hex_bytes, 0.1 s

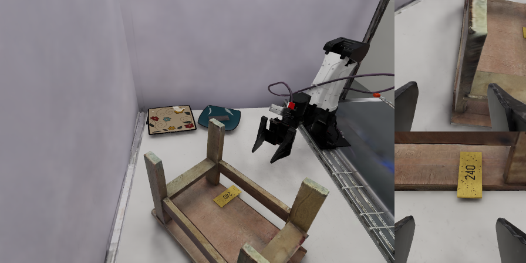R 217 522 555, -73 9 -68, -68 2 73, 67. L 136 380 94, -72 15 68, 67 -10 73, 59. Camera 644, 0 61 79, 100 0 0

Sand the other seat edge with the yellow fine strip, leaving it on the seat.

80080080080080080033F8058037F98008008004BA
